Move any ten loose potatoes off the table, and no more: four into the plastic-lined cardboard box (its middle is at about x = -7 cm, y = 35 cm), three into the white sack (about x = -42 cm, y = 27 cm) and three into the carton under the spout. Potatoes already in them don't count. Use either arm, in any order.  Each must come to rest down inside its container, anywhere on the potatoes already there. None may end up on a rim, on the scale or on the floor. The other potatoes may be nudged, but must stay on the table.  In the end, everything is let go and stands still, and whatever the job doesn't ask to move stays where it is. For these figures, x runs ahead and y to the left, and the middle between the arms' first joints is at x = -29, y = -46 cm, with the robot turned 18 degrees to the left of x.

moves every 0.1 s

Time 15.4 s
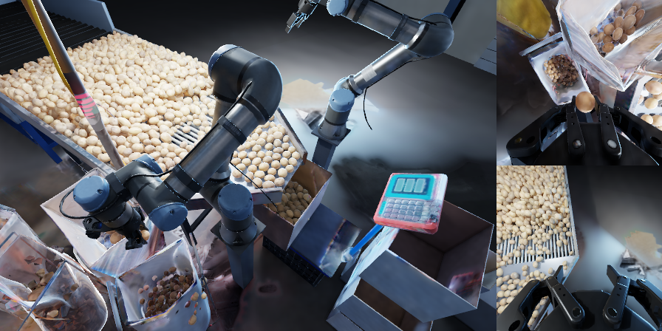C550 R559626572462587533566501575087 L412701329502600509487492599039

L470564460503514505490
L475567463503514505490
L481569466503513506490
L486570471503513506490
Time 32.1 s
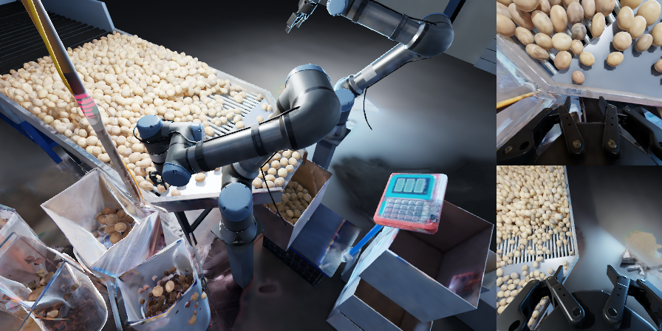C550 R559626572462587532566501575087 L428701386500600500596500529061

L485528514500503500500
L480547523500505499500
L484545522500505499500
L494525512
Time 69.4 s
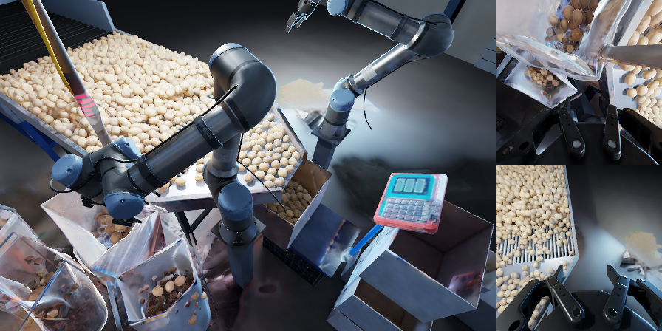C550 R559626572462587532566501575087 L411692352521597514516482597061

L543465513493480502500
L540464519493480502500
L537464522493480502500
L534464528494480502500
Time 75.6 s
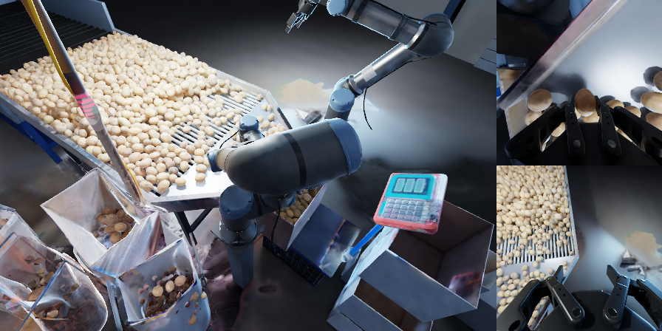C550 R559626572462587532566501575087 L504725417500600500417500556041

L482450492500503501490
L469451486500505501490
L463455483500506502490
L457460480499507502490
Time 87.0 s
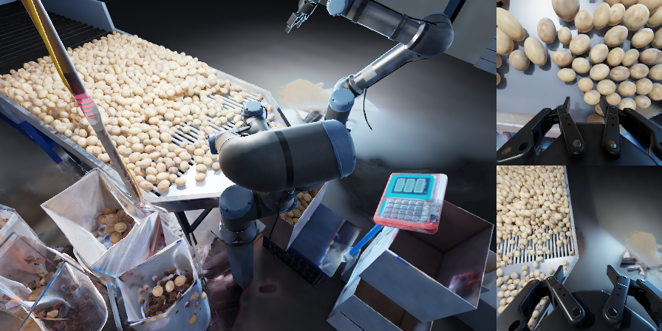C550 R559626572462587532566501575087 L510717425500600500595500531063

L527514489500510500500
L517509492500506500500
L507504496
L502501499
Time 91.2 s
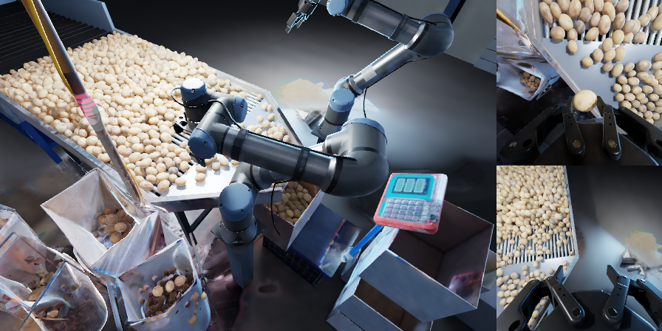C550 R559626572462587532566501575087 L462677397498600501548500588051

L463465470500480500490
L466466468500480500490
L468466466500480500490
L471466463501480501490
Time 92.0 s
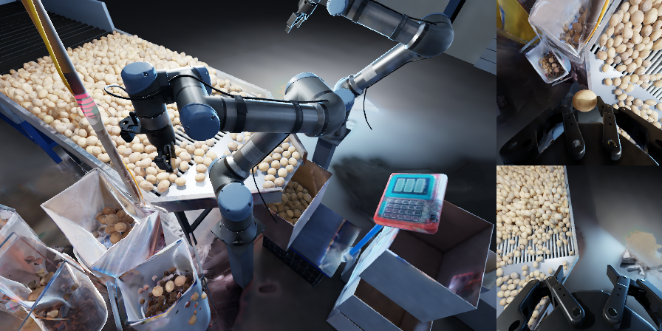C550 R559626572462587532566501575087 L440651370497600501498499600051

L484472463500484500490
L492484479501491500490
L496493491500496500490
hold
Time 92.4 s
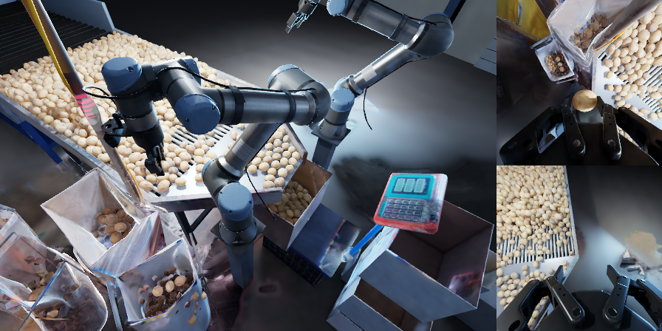C550 R559626572462587532566501575087 L436646363497600501487499599051

hold
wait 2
L498502499
L491504495500502500490
L481508490500504500490
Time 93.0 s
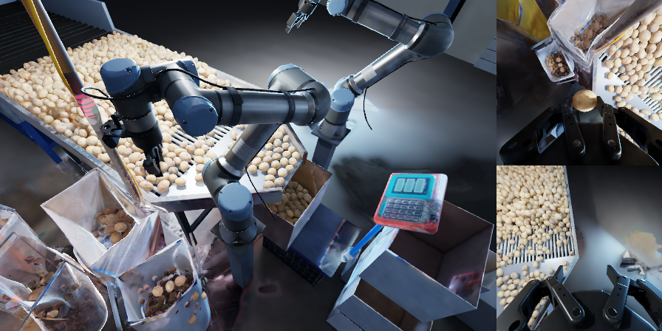C550 R559626572462587532566501575087 L434647362497600500488499599051

L470513486500506500490
L460519482500507500490
L452525480500510500490
L446532477500512500490
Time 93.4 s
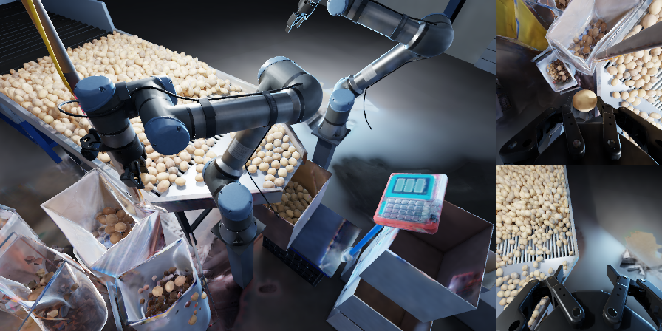C550 R559626572462587532566501575087 L419654356497600501499499600051

L442539477500513500490
L439548477500513500490
L438556480500515501490
L440564482500516501490
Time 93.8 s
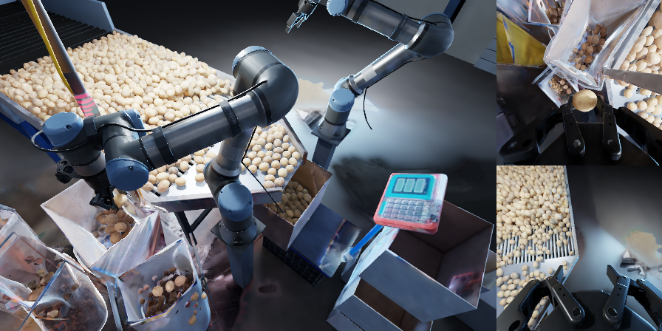C550 R559626572462587532566501575087 L397672348496600501516499599051

L443571485500517501490
L447577488500516500490
L453582493500517500490
L460585497500517500490
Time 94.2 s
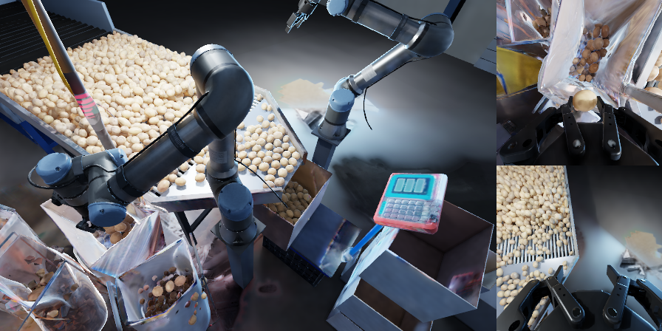C550 R559626572462587532566501575087 L378701344496600502537500593051

L468586502500517501490
L475586505500517501490
L483584508500516501490
L490581510499516500490
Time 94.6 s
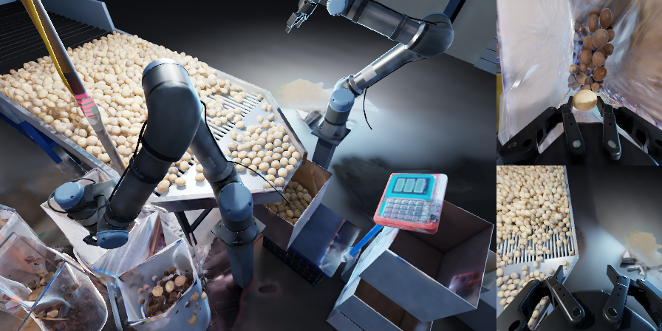C550 R559626572462587532566501575087 L369732346495600503556501583051

L497575512499515500490
L501569513500514500490
L505562513500512500490
L507554513500511501490
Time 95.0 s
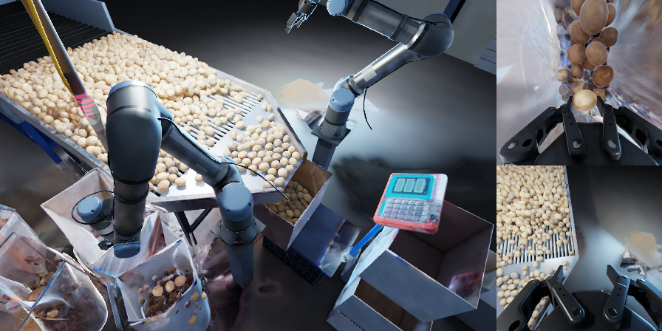C550 R559626572462587532566501575087 L369757350495600503569501572051

L509545512500510501490
L509535510500508500490
L507525508500505500490
L505515505500503500490
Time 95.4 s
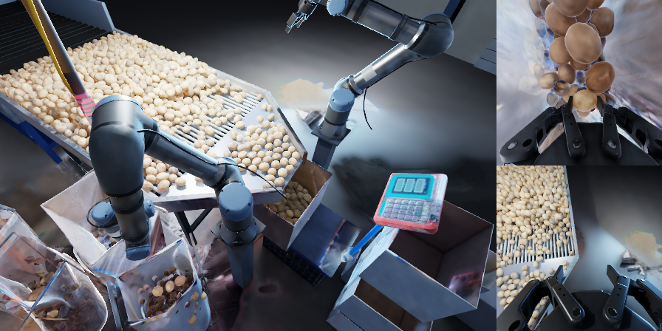C550 R559626572462587532566501575087 L372769353495600503575502566051

L502507502
L501502501
hold
hold
hold
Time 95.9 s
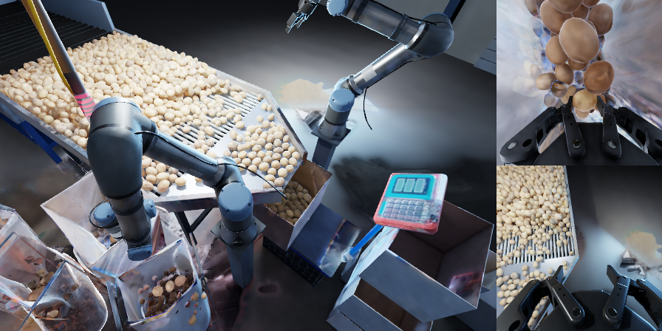C550 R559626572462587532566501575087 L373770354495600503576501565051

L499499500500500500514
L499499500500500500511
L499498500500500500511
L499497500499500500507
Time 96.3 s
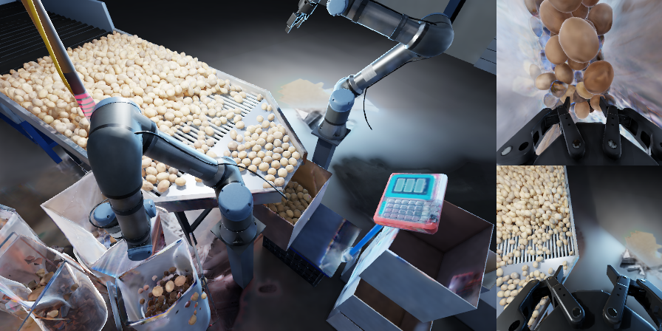C550 R559626572462587532566501575087 L373770354495600504576501565062

L498483498
L497470495
L495452491
L495445490
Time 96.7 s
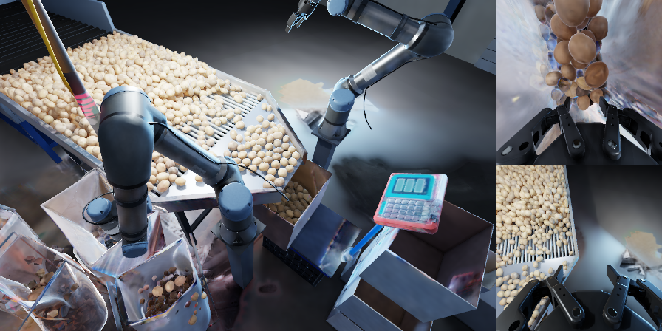C550 R559626572462587532566501575087 L372758352496600503576501565062

L494439489
L494439489
L494439488
L494439489
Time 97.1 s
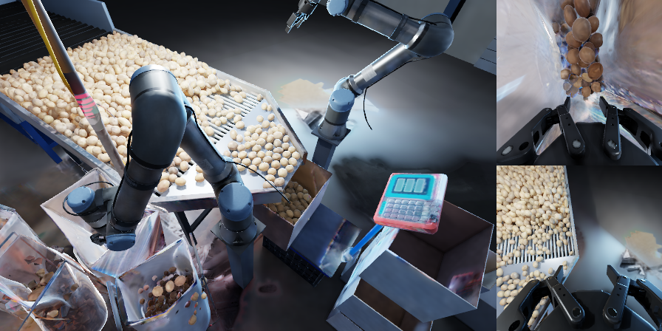C550 R559626572462587532566501575087 L370736348496600503576501565062

L495439489
L495439489
L495439489
L494439489
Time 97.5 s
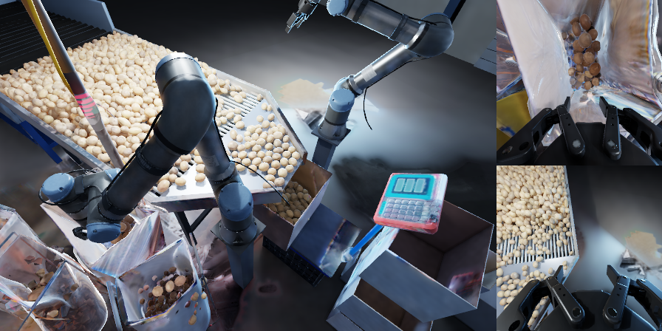C550 R559626572462587532566501575087 L368714344496600503576501565062

L495445490
L496450491
L498471495
L499487498
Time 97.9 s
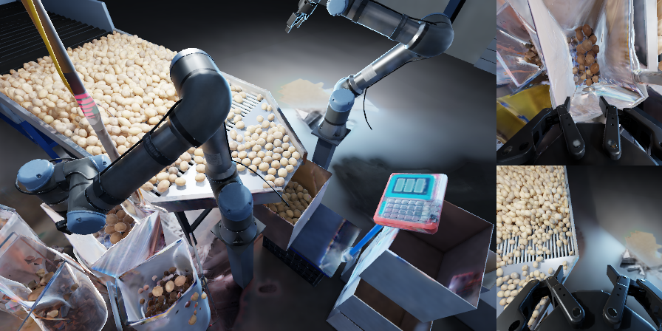C550 R559626572462587532566501575087 L367699342496600503576502565062

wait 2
R496502498500498499500
R484507493500493498500
R466515485501486496500
R447523474502478494500
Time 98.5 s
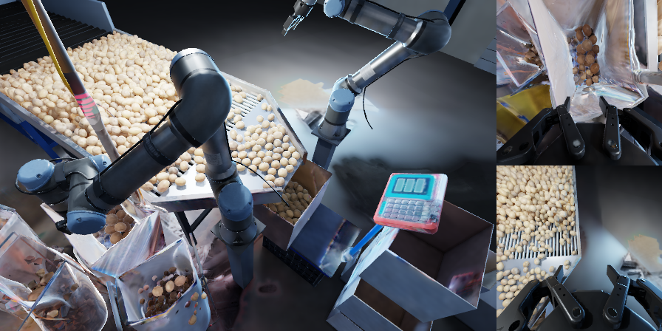C550 R552629568461588529557498582087 L367699342495600503576502565062

R434532461502471491500
R425540446503464489500
R420548429504459488500
R421555412505454488500
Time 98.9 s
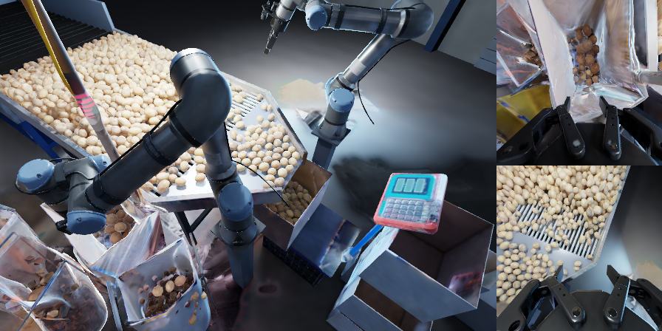C550 R524644548464592515514490599087 L367699342495600503576502565062

R427561396505451488500
R438566382506448488500
R452570370507447489500
R470573363507445489500
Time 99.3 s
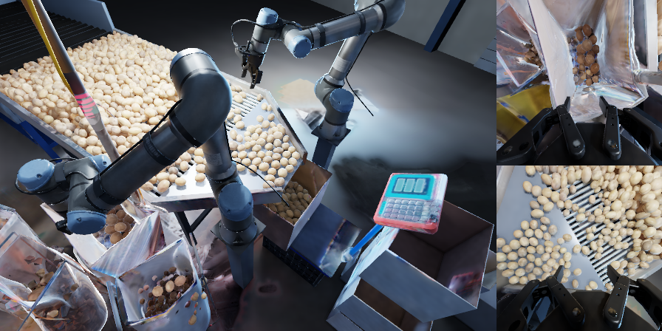C550 R501668505473596501448485584087 L367699342495600503576502565062

R487548412504465493500
R500548412504465493500
R511554402505462493500
R525573369507448491500
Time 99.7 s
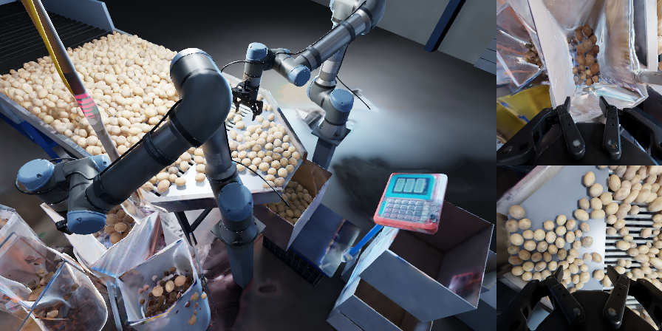C550 R501688467484599495412488546087 L367699342495600503576502565062

R537569383507451492500
R547564397506454493500
R551558413506459493500
R551550430505465494500
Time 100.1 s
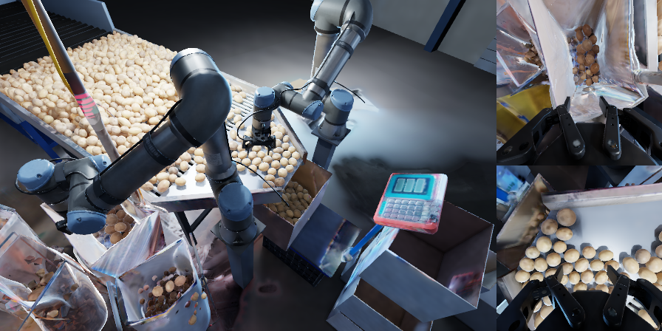C550 R516711430496600497401495491087 L367699342495600503576502565062

R545541447504472495500
R536530463502479497500
R522518479502487498500
R510508491501494499500
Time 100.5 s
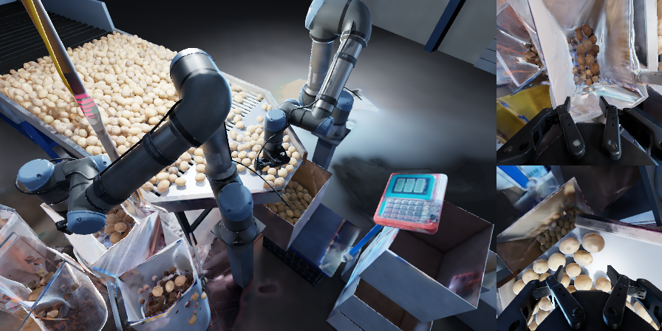C550 R528721417500600500406500466087 L367699342495600503576502565062

R503502498
R500500499
hold
hold
R500506499500500500482
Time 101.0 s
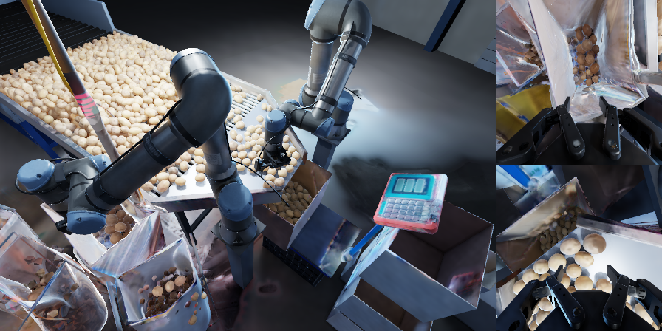C550 R528721416500600500406500466087 L367699342495600503576502565062

R500511499500500500482
R500515500500500500482
R501515500
R501516500
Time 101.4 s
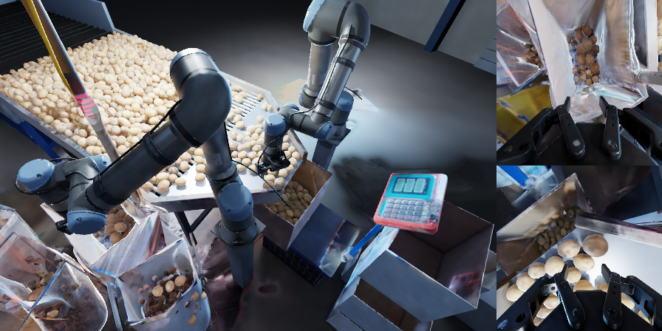C550 R528726416500600500406500466069 L367699342495600503576502565062

R501516500
R500516501
R500515501
R500512501
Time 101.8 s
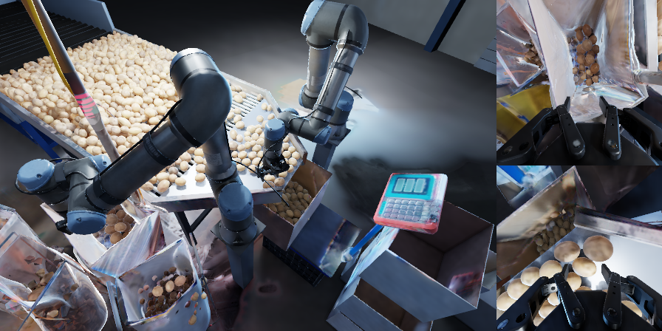C550 R528732416500600500406500466069 L367699342495600503576502565062

R501508501
R501504501
R501502501
R500500501500500500460
